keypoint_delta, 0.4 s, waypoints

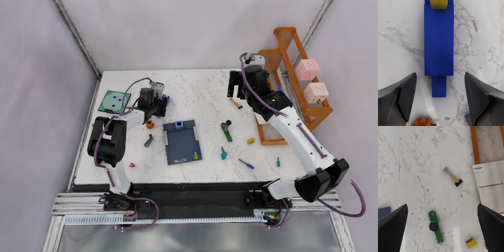R 207 640 545, 2 47 88, 100 0 -2, 86. L -168 899 626, 21 65 73, 96 -1 -28, 60. Camera 953, -1 87 50, 100 1 0

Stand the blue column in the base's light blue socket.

R500500500500500500500500500 L502511508498502499498503498
